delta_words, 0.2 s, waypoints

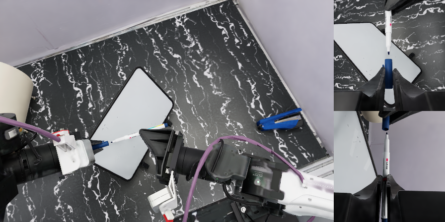R -54 521 129, -97 14 22, -10 -97 22, 9. L -156 516 108, 79 48 37, 30 23 -93, 11. Camera 797, -1 94 35, 100 1 0

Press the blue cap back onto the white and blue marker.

R up 1 near 1 tipaway 0 close 9 L right 1 up 2 tipaway 0 close 11
